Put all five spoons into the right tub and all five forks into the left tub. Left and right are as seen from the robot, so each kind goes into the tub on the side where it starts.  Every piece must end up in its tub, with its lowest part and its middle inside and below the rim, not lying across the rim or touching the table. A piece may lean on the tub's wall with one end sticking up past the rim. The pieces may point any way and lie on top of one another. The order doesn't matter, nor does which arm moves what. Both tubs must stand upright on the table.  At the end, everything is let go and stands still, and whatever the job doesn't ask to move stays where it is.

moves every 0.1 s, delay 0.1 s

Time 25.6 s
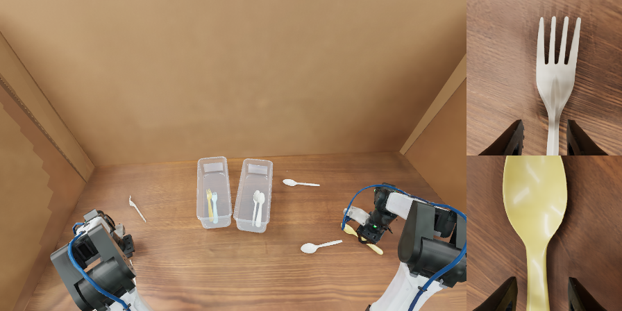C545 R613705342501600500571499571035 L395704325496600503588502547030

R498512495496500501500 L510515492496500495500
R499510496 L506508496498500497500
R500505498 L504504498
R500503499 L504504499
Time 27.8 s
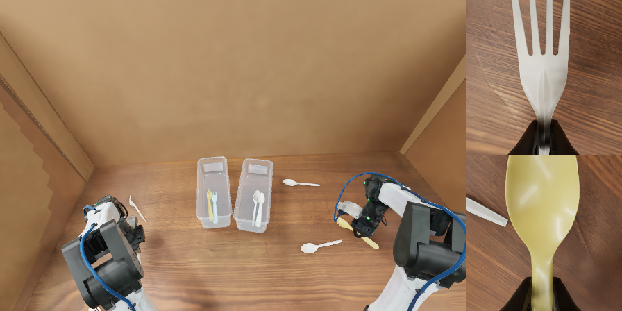C545 R600693345500600495575504566013 L411691333503600496593499537007

R435450533509527498490 L549443552506504504493
R435448534510528499490 L550446553506504503493
R435449533510529499490 L551452553504505503493
R434453531509531500490 L555463553507505501493
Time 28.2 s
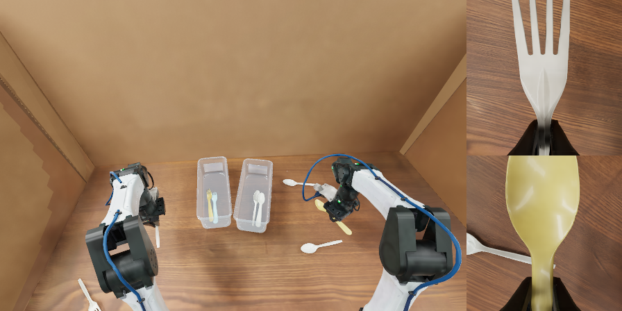C545 R580682352500600499585500553013 L427676347501600498596500527007

R433460531507532501490 L557469554511505501493
R431469530509531503490 L560476553515504500493
R429474531512530505490 L563481552516504499493
R428479529513529508490 L562497550516505498493
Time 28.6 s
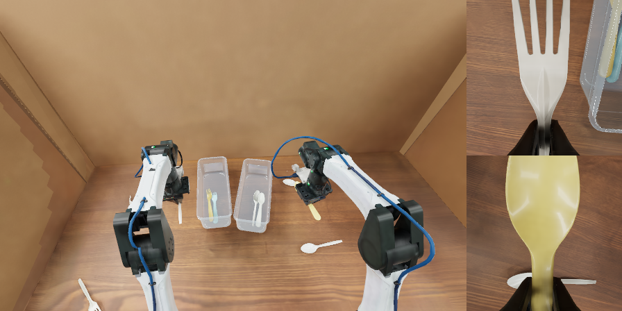C545 R557671362500600507595498530013 L447669365499600508599499517007

R427483528514528510490 L559510549517506498493
R427489528515528512490 L542535533503503499493
R426490530517528513490 L526556515488500501493
R438504524511525510490 L510562507483498502493
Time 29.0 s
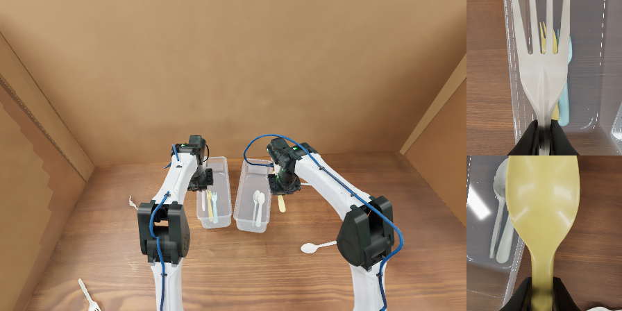C545 R531669371493597522600505508013 L464677379501598518600497508007

R451517519505522507490 L504552506487497502493
R474540512496516500490 L503527507494498501493
R488556508491510495490 L503513508497498501493
R496553505491506494490 L503501507500499501514
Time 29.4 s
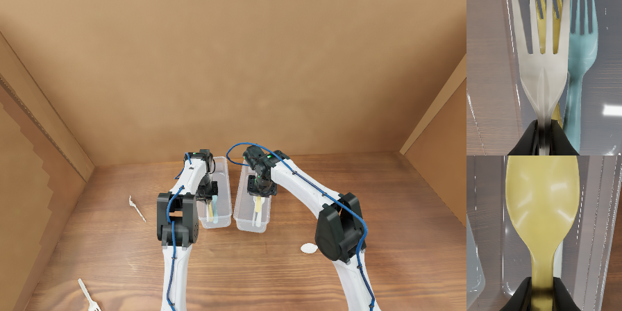C545 R517681375494597523599509490013 L465698379500600499600500509007

R498544502492503494490 L503495507502499501514
R497525503495502496490 L503491506503499500511
R496514505498501497490 L503491506
R496502506500501499514 L503477506506499500500
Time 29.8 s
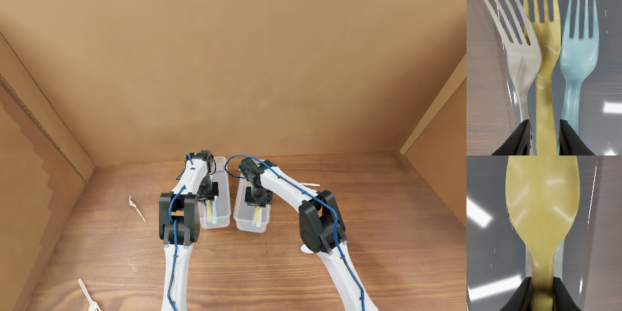C545 R517699375501599511599500487013 L465699380500600498600501509020

R496495505502501499514 L503462505509499499500
R496490505503501500511 L502435505516499498500
R497490504503501500500 L501409504522499498500
R496476504506501502500 L487410493520495497500
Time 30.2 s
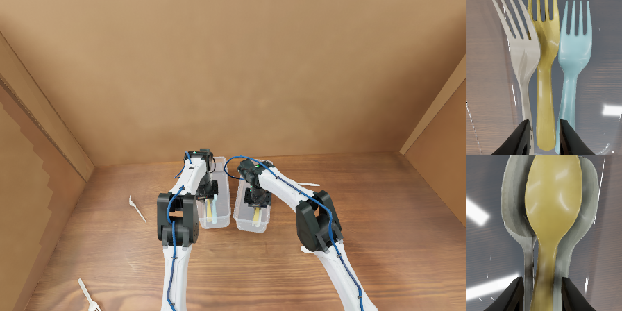C545 R517701375502599510599499486026 L465693380500600503600500509020

R496462504509501503500 L473427479515491497500
R499436501514500506500 L454460461504487498500
R500411501519500510500 L439482452497483498500
R508407495518505511500 L434490448494482498507
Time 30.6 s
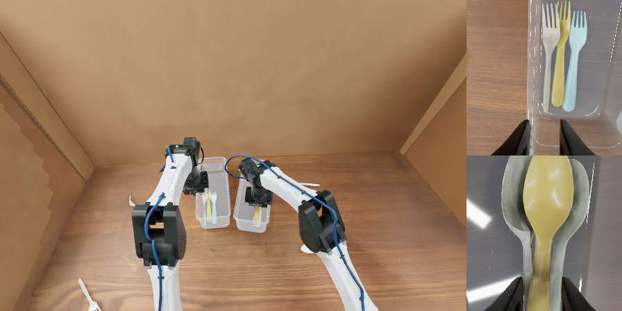C545 R517696375500599514599502486026 L456673372500599515598497517020

R518420489513511510500 L436489446494482498507
R534451476500525507500 L438487444494483499506
R546473469489537506500 L439487444495484499500
R557487463484545505505 L439492444496486500500
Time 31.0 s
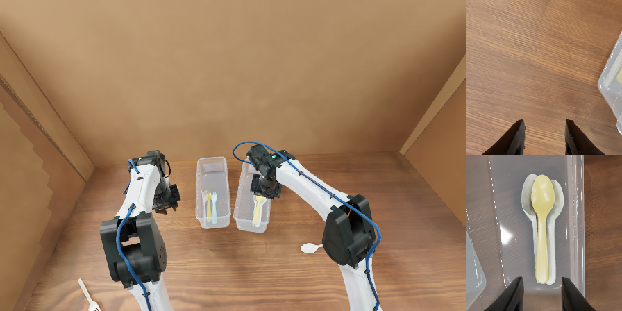C545 R523674370495597523596511474026 L433673354500600505592498540029

R558490462486548506505 L439497444496487501500
R557494460490547505500 L440503443497489501500
R557499458493545505500 L441508444499491501500
R557510457496541504500 L441513445501493502500
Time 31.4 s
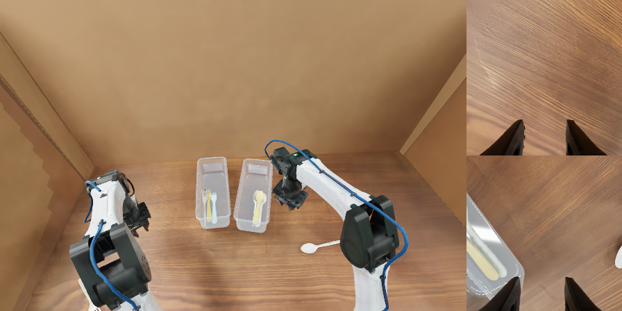C545 R544677358503600505573501432030 L413676334503600498582499557029

R556518459499538504500 L440515447502494503500
R554523460500534504500 L441516446502495503500
R552524461500531503500 L441516446501495503500
R539517469501524503500 L444518448500496502500
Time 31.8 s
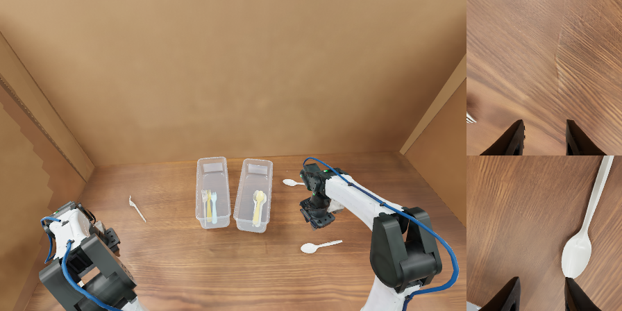C545 R565686345502600499541498409030 L392683316502600500573499568029

R528511477501518502500 L446522450499496501500
R513501489502511502500 L458521460498498500500
R504496495503506502500 L467514471499499501500
R500493499504503502500 L478502487500502503500
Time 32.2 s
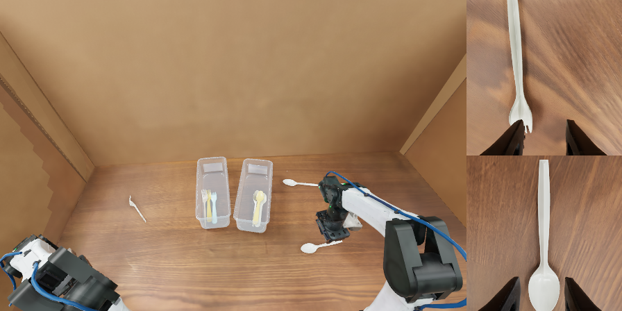C545 R574692338501600496523496403030 L376691299504600499566498575029

R499492499504502502500 L484495497501503504500
R500492500503502501500 L488492501501502504500
R500492500503502501500 L489493501501501504500
R500494500503501501500 L490494500501501503500
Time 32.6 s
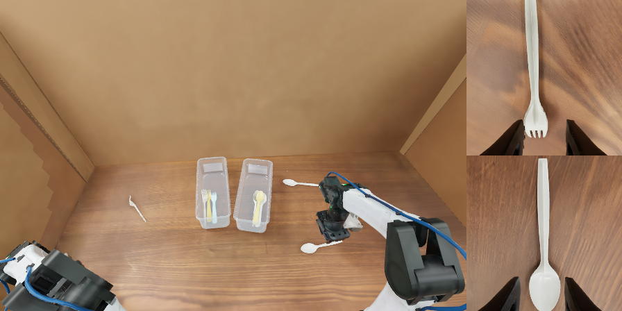C545 R574692338501600498522497403030 L374692297504600499567498574029

R500497499 L491494500501501503500
L493495500
L496497500
L497498500
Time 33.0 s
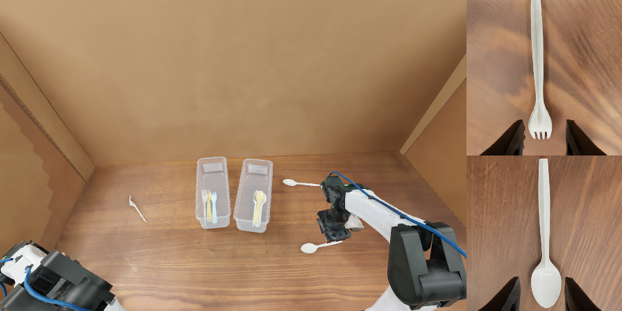C545 R574690338500600500521500402030 L373691297502600500568499573029

L498499500
hold
hold
hold
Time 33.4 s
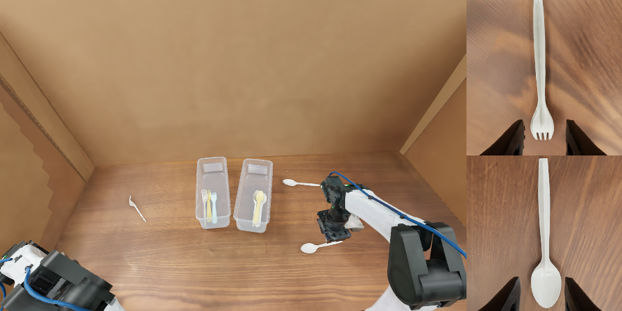C545 R574690338500600500521500402030 L372691297501600500568499573029

R500512497499498500500 L499511498500499501500
R499524493499497501500 L497523497
R499532492498497501500 L503534495
R499534493497497500500 L513543492497499494500
R500530495496498500500 L515538493497499493500
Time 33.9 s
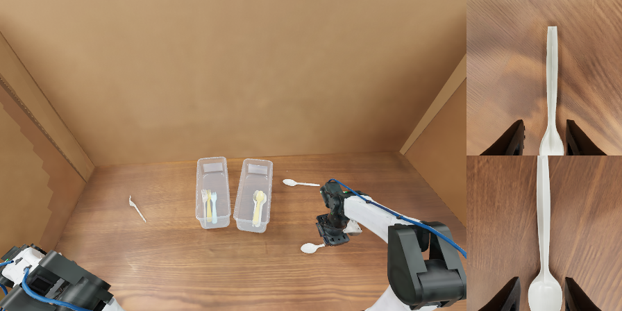C545 R574697337499600503522503402030 L367696298495600502567502574029

R500528494495498500500 L514530494497499494500
R500522495496498500500 L512523495498499496500
R500518496496498500500 L512520495498499496500
R500516496496498500500 L514518494498499495500
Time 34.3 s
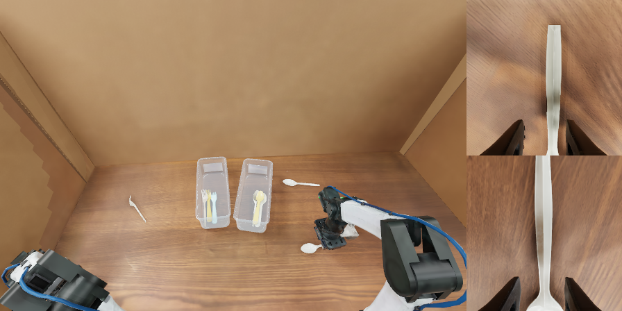C545 R574703337499600503522503403030 L368703298496600501567502574029

R500516496496498500500 L514518494498500495500
R500514495496498500500 L514517495498500495500
R500513495496498500500 L514516494498499495500
R500511496496499500500 L514514494498499495500
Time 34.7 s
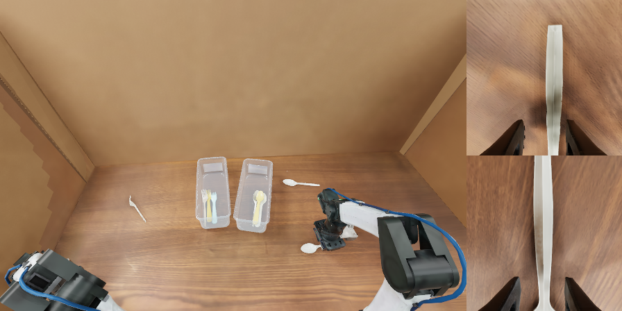C545 R574705337499600502522503403030 L368705298496600501567502574029

R500510496496499500500 L513512494498499495500
R500509496496499500500 L513511495498500496500
R500508496496499500500 L513510495498500496500
R500508496496499500500 L513510495498500496500
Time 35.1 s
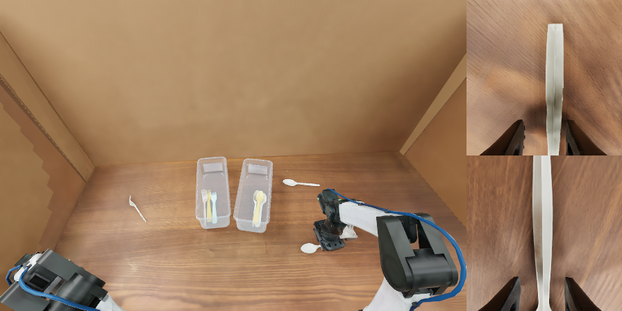C545 R574706337499600502522502403030 L368706298497600501567501574029

R500506497 L513509495498500496500
R500504498 L510507496498500497500
R500504498 L506504498
R500504498 L506504498
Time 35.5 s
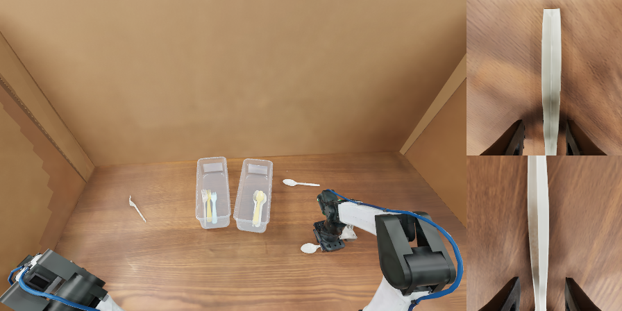C545 R574707337499600500523501403030 L369707297498600500567501574029

R500504498498499500469 L506504498499499498471
R500504498498499500469 L506504498499499498471
R500504497498499499490 L505504497498500498491
R500504497498499499493 L505504497499500498493
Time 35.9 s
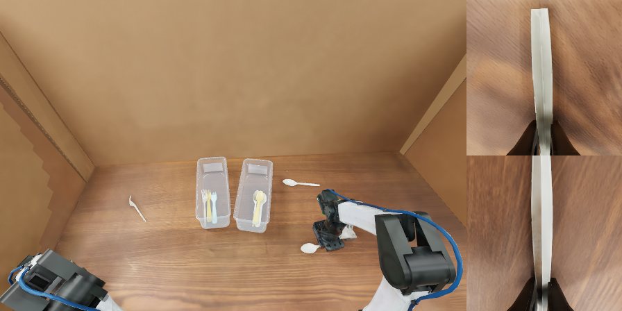C545 R574707337498600501523501403007 L370707297499600501567500574008

R500504497498499499493 L505504497499500498493
R500504497498499499493 L505504497499500498493
R500504497 L505504497
R500504497 L505504497
R500504497 L505504497
R500504497 L505504497
R499490499499500500493 L502502499499500499493
R499476501 L500499500500500500493
R491455510502497500493
R483436525508495500493
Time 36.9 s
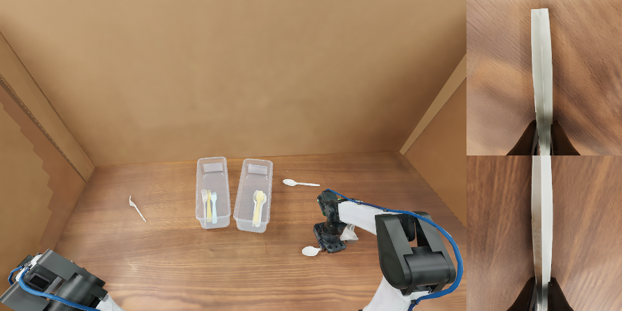C545 R574705334499600494523495403007 L370707297499600501567500574008

R472428536512486500493
R462430538513478499493
R456435539512475499493
R455438538511474498493
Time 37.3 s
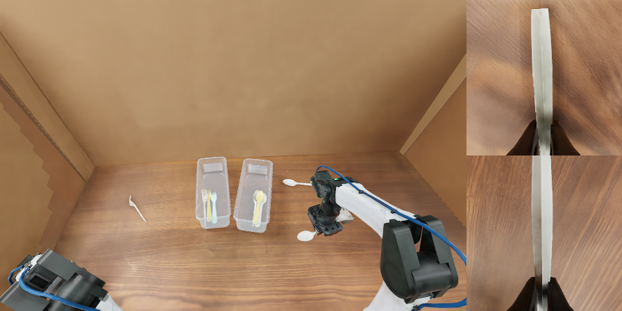C545 R565685342498600500536501407007 L370707297499600501567500574008

R451451540511473496493 L502485501
R448462540511471495493 L504470503
R446475540514468494493 L516455516501503502493
R446482541517465494493 L522441531504506506493
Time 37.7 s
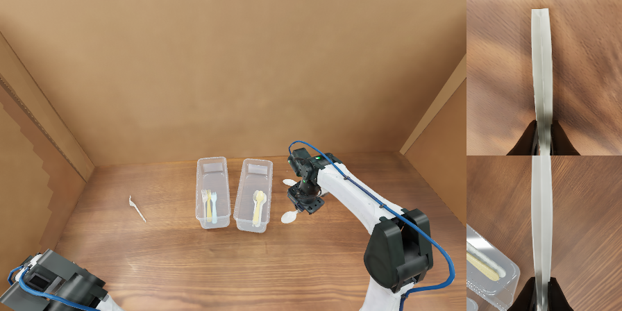C545 R548670355497599511561510421007 L373706296504600498568499574008

R445488541518464493493 L535438549506509508493
R443491543519464492493 L547445555507510507493
R445495541521463489493 L555454556506510504493
R447497538522462487493 L561460553505509502493
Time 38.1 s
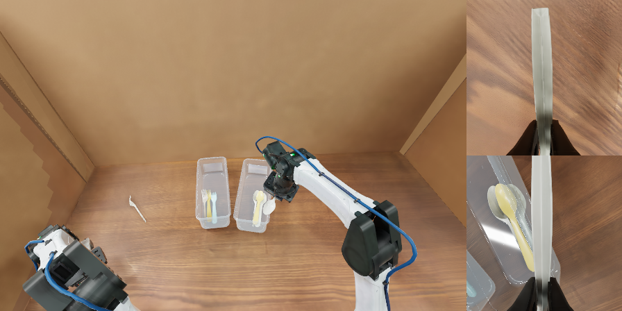C545 R529668368493596527585520451007 L386691310499600500577501564008

R456508532515469486493 L563461552506508501493
R462517527508476486493 L561458554507508502493
R474538520499486487493 L559454557509508503493
R483553512494492488493 L559451559510507503493
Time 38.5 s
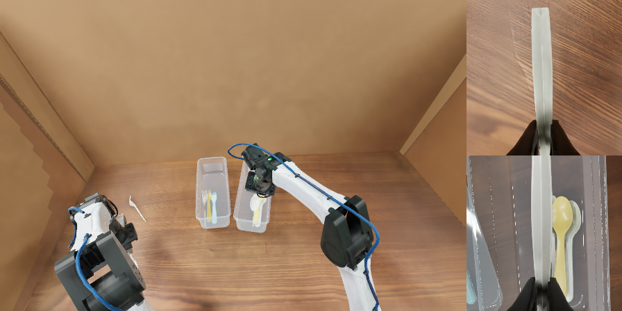C545 R515675377493593536597515481007 L407683326500600498587501550008

R490551504492495490493 L561454558510508502493
R493542502493497492493 L562458558510509502493
R493525502497497495493 L564470558510509500493
R492515503499498497493 L566479557510508499493
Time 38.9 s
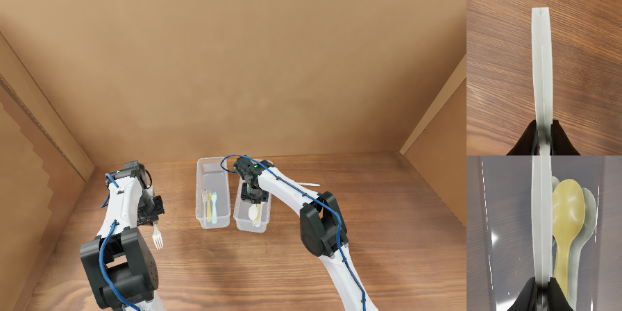C545 R514694378502597524599502484007 L428671346497600507593501536008

R492504503501498498514 L567486555511507499493
R492498503502498499514 L568488555512508498493
R493495502502498499511 L569489557514508499493
R493494502502498499500 L569489558515509499493
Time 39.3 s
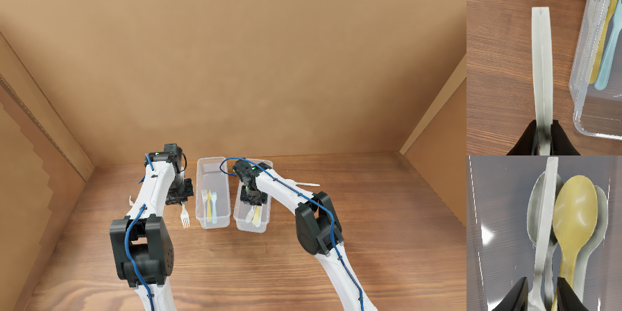C545 R513698379503597523599500484020 L450669364498599516597498523008

R493482502505498500500 L564497552512509500493
R493472502507498501500 L556506548510508501493
R496450501511499504500 L535532532502504502493
R499426503515499507500 L519553518495501502493
